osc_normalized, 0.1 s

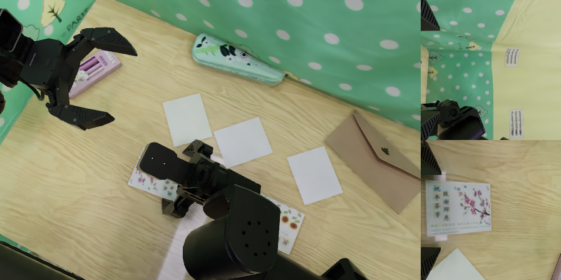R 260 37 18, 0 43 -90, 100 -1 0, 101. L 340 119 267, 12 -98 17, -99 -12 -1, 108. Camera 184 -72 765, 23 9 -97, 38 -93 0

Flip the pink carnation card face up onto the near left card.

[0.068, 0.017, 0.047, 0.004, 0.000, -0.071, -0.90, 0.000, 0.000, 0.000, 0.000, 0.000, 0.000, -1.00]
